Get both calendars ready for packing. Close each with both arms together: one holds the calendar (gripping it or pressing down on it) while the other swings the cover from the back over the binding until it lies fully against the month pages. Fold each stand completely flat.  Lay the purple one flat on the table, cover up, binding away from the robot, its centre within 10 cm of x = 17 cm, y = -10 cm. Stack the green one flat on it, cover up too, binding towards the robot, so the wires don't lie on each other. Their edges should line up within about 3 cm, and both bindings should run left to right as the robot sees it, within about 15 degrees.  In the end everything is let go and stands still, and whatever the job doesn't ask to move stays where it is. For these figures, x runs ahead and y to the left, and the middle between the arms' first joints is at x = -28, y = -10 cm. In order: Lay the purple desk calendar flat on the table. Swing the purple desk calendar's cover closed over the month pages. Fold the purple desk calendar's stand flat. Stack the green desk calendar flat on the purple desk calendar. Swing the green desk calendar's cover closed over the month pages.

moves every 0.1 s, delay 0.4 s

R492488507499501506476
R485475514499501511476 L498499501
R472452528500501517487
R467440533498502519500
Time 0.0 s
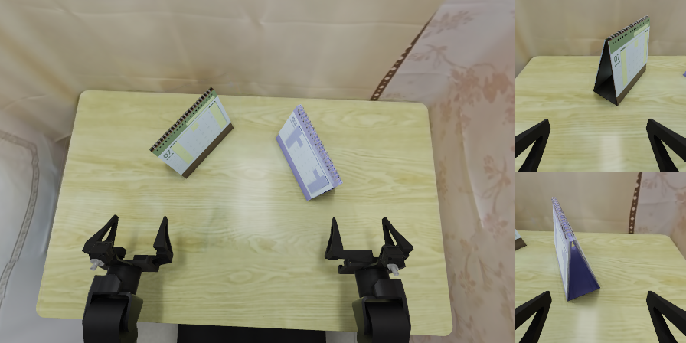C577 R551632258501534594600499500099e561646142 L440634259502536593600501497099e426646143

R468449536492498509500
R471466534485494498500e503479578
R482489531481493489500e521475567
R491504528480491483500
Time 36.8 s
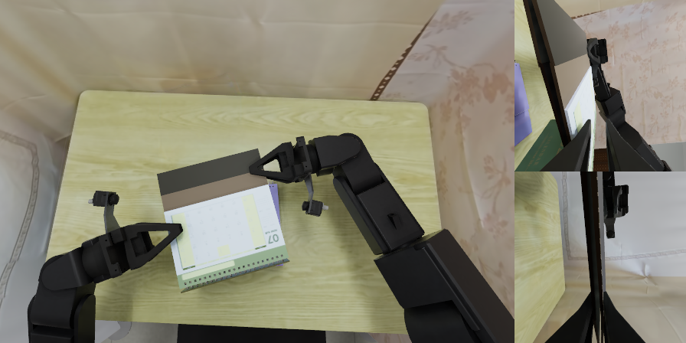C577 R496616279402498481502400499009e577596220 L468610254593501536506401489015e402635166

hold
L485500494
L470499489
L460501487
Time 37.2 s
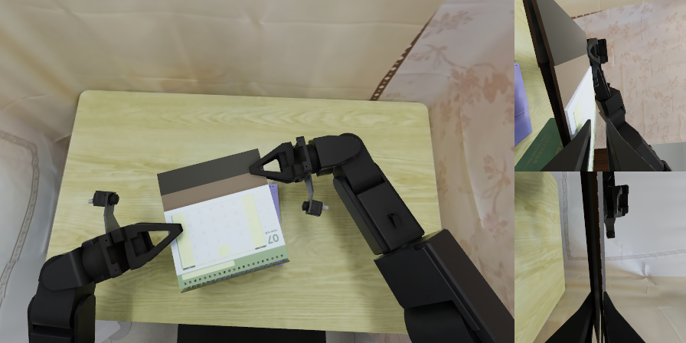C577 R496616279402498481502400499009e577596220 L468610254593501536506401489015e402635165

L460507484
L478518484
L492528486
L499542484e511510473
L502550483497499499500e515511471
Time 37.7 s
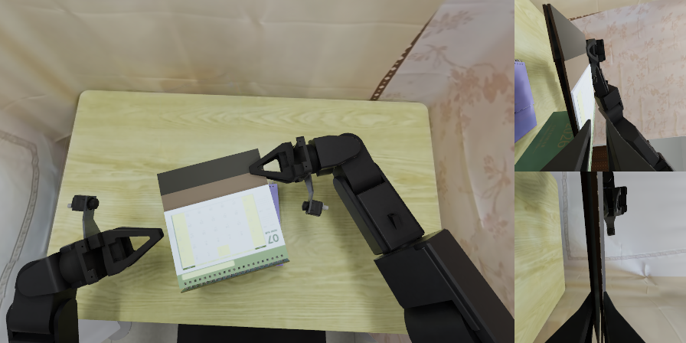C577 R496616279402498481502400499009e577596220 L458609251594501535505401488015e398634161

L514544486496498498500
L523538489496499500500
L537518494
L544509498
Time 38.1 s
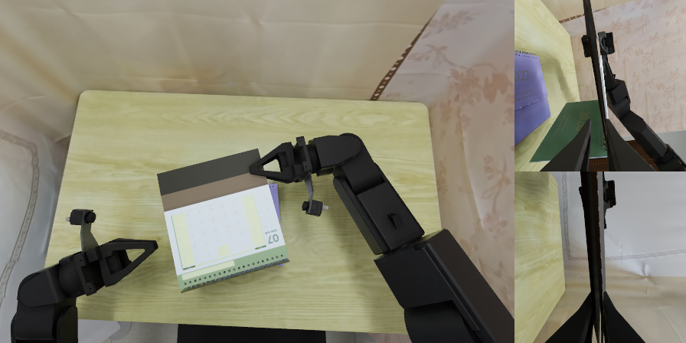C577 R496616279402498481502400499009e577596220 L455619246594501535506401485015e398635153

L535509483
L525512468
L514513456
L514510451
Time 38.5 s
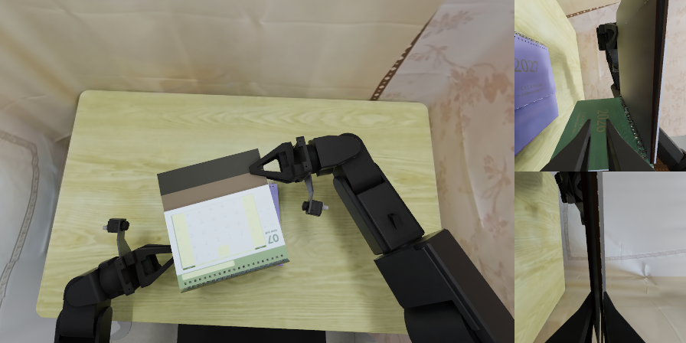C577 R496616279402498481502400499009e577596220 L466631243593502537507401488015e406639148

L513491453e508498455
L513480455e508496459
L510467462
L508462467
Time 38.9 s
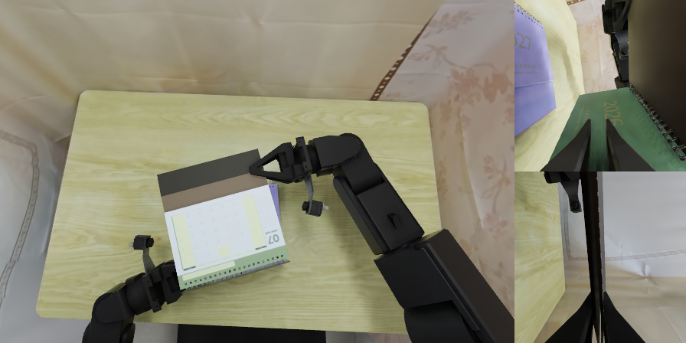C577 R496616279402498480502400499009e577596220 L475635233593502537506401489015e411641140

L505454478
L502450485503500500500
L498449497504500500500
L496447506505500500500
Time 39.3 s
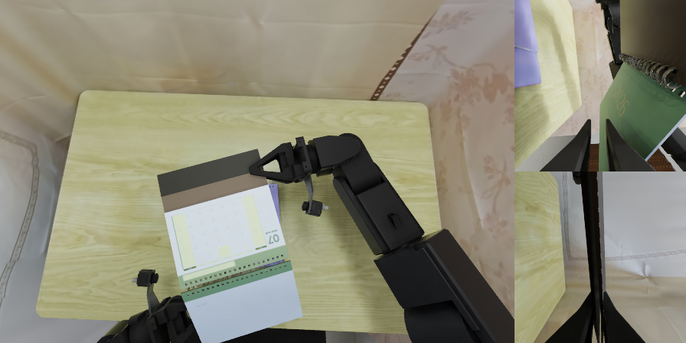C577 R496616279402498480502400499009e577596220 L480629218593502536505401491015e413640127

L492450519506500501500
L490456524505501501500
L487471533504500501500
L486481538504499501500
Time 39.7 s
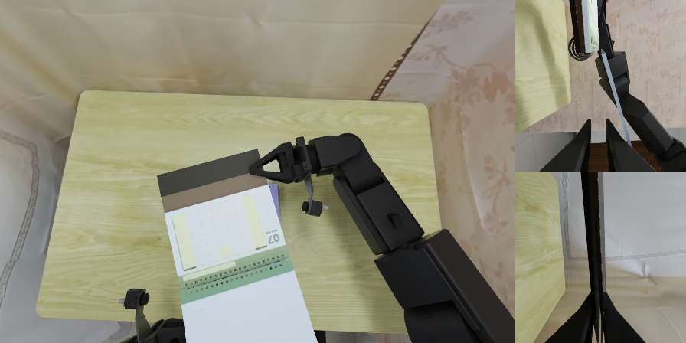C577 R496616279402498480502400499009e577596220 L481614214593503536505400494015e412640129

L485502541
L483512543
L484527538497499501500
L485534534
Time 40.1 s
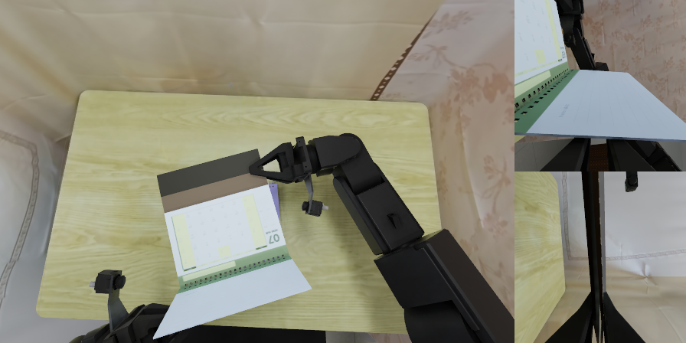C577 R496616279402498481502400499009e577596220 L479598225593500536505401488015e411641149

L489534521497500501500
L492528513497500501500
L495515505e502501497
L497508501e502501497
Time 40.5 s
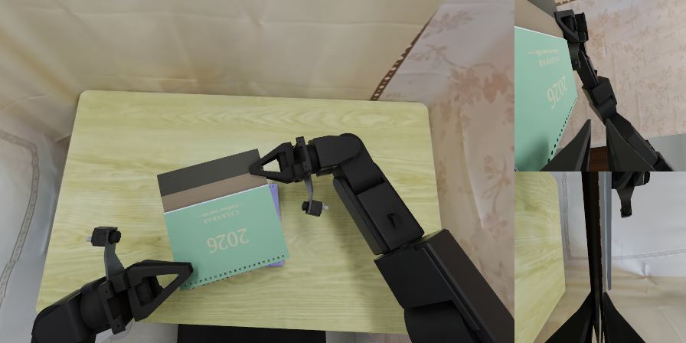C577 R496616279402498481502400499009e577596220 L475602240593499536504401486015e410640158

L497504501
L497503501
L497503500
L498503500
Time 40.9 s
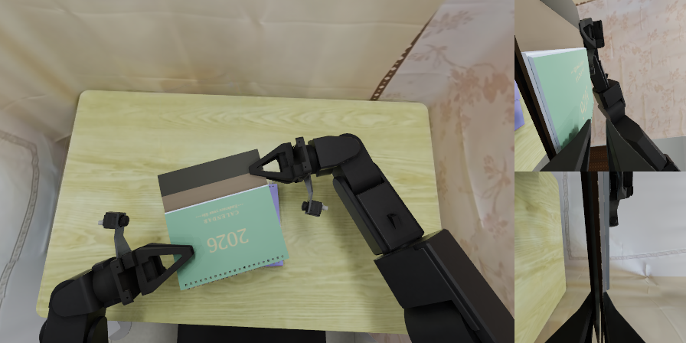C577 R496616279402499481502400499009e577596220 L473610245594501535505401487015e410640158

hold
hold
hold
R503508501500503497492 L493496500
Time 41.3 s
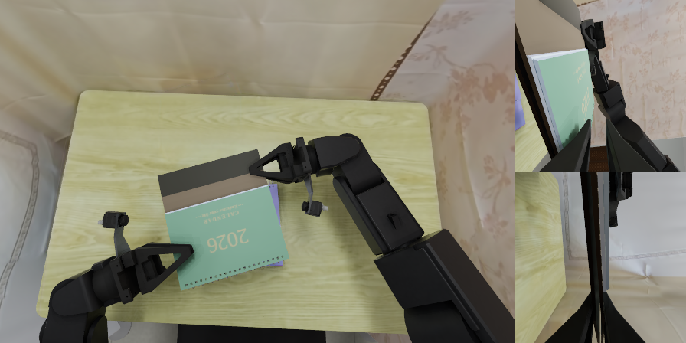C577 R496616279402499481502400499009e577596220 L472610245594501535505401488015e410640158

R507516501501506494492 L486491499
R513529498501509489492 L475488499
R516539496500511486492 L467488499
R516545491500511485492 L462491500
R513545489499510486492 L463493501
R510547489499508488492 L463497502
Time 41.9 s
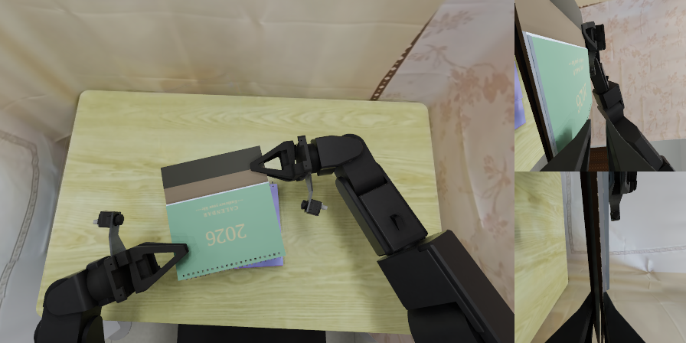C577 R498617282401503488497400497009e579596219 L469610245593500536504401490015e409640158

R509551490500508489492 L462498501
R504548489499504493492 L469498501
R502541488498500497492 L476498501
R502527495 L488498500e485491497
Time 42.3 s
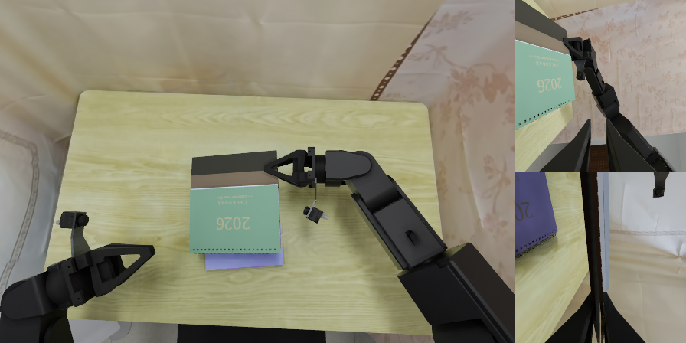C577 R505631284403523508477403499009e587596215 L456607245594501535505401489015e402637157

R501519497497501499492 L495499500e488492497
R496512494 L499502498
R494511493 L501502498
R495511494 L501501498
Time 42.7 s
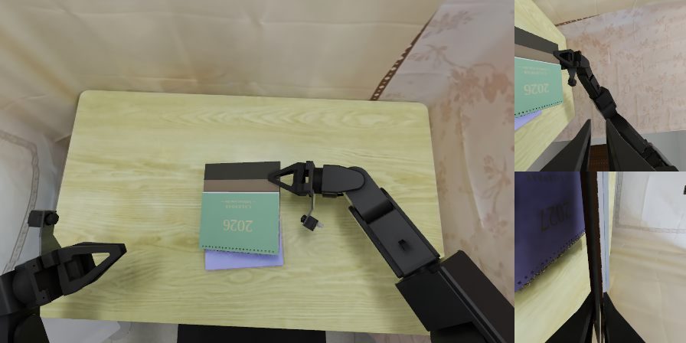C577 R507644282406530513470405499009e587600212 L446606246593500536505401488015e398634155

R495511494 L501501498
R496509495 L500501498
R499506497
R500503499
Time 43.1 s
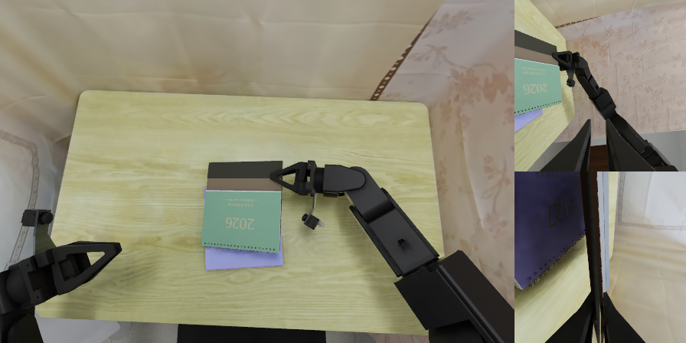C577 R508645282406530514469405500009e587600212 L445605246593501536505401488015e395633155

hold
hold
hold
R498501496500497500492
